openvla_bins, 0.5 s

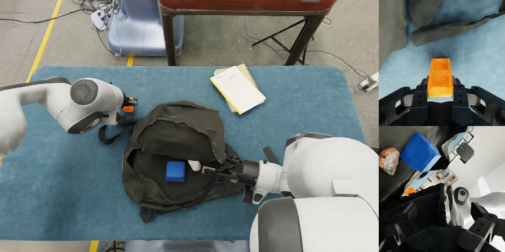R 57 117 732, -96 -20 18, -24 32 -92, 85. L -250 -93 921, 7 -2 100, -99 -9 7, 28. Camera 861, -1 -39 -92

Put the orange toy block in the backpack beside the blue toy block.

128 128 128 128 128 128 255 117 137 81 118 127 132 0
